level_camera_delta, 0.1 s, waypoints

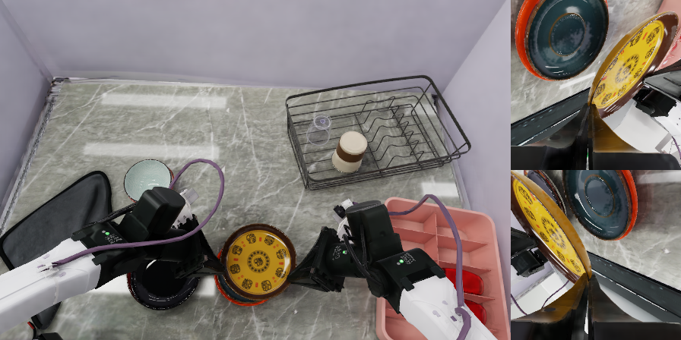R 88 704 171, -64 73 24, 68 68 -27, 4. L -58 703 186, 67 73 16, 70 -69 19, 3. Camera 827, 2 87 49, 100 -2 0

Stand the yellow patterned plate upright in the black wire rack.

R499500500500499500496 L500500499501500500523
